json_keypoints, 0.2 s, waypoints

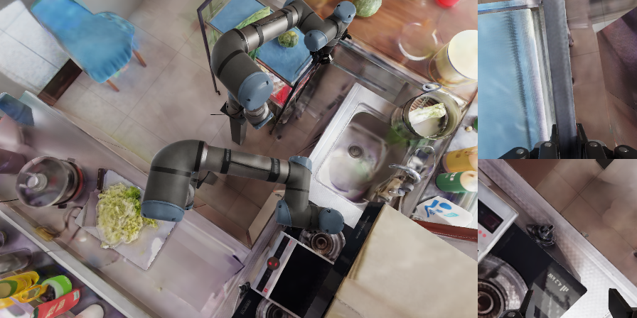R 551 -113 912, 0 0 -100, -70 71 0, 72. L 232 559 876, -1 0 -100, 98 -20 -1, 19. Camera 281 -199 1888, -9 13 -99, 83 56 0
{"right": {"points": [550.4, -112.6, 1032.2, 583.0, -145.5, 912.3, 518.2, -79.9, 912.1]}, "left": {"points": [232.3, 559.8, 995.9, 250.9, 555.5, 875.8, 212.3, 563.3, 876.0]}}

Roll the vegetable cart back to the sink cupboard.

{"right": {"points": [550.6, -112.8, 1032.2, 583.2, -145.7, 912.2, 518.3, -80.0, 912.1]}, "left": {"points": [257.3, 561.0, 995.9, 276.2, 556.6, 875.8, 237.7, 564.5, 875.9]}}
